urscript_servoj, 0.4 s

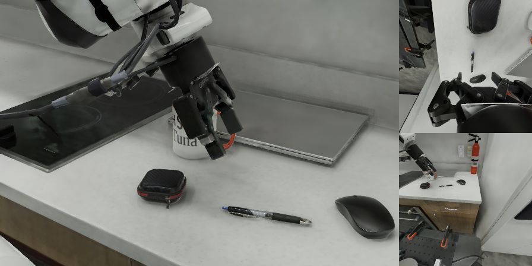R joints 6 0 13 -131 -37 124 114, 512 71 118, 15 -46 -88, 95 31 0, 83. Camera -102 -347 476, 72 55 -42, 61 -79 0
servoj([0.1088, 0.0011, 0.2269, -2.2811, -0.6421, 2.1664, 1.9964])
rq_move(1)

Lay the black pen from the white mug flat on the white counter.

halt
